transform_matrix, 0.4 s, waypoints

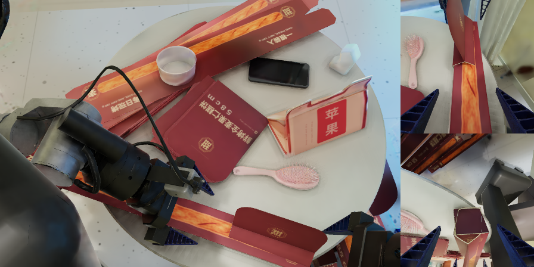R 303 -350 63, -13 40 -91, -94 -35 -2, 95. L 220 -135 83, 26 -74 -62, -94 -35 3, 95. Camera 92 -240 777, 33 28 -90, 63 -77 0
right matrix: 0.326 -0.937 -0.125 0.303 -0.848 -0.348 0.399 -0.350 -0.417 -0.024 -0.908 0.063; gripper: 0.095
left matrix: 0.235 -0.937 0.260 0.220 -0.570 -0.349 -0.744 -0.135 0.788 0.027 -0.616 0.083; gripper: 0.095

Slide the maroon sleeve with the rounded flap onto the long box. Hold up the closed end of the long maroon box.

right matrix: 0.327 -0.938 -0.118 0.315 -0.850 -0.346 0.397 -0.377 -0.413 -0.030 -0.910 0.114
left matrix: 0.230 -0.937 0.264 0.228 -0.569 -0.350 -0.744 -0.114 0.790 0.021 -0.613 0.128
